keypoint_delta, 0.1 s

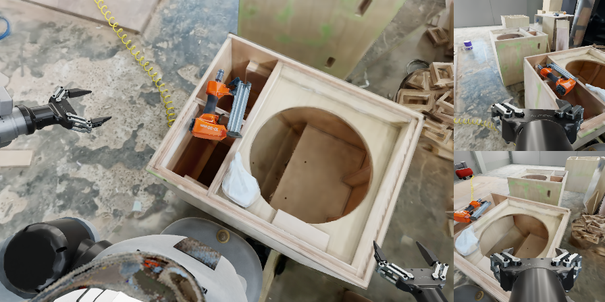R 395 688 -7, 1 63 77, 100 1 -1, 101. L -348 674 350, 63 58 52, 64 0 -77, 101. Camera 1605, -1 95 30, 100 1 0

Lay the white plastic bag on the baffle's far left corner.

R460514548481506482480511503
